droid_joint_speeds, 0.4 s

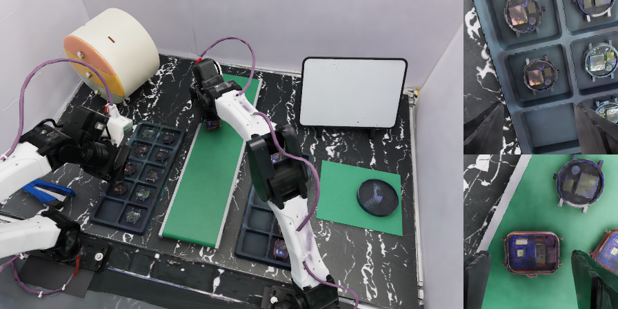R joints 40 135 117 -35 8 11, 459 54 73, 56 28 -78, 45 -89 1, 63. L joints -17 54 41 -49 -2 -3, 195 248 98, 47 -10 -88, -22 -98 -1, 54. Camera -192 -159 888, 54 13 -83, 23 -97 0

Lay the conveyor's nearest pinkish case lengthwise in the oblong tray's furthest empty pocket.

[0.00, 0.01, -0.08, 0.09, 0.00, 0.00, 0.29, 0.00, 0.00, 0.00, 0.00, 0.00, 0.00, 0.39]
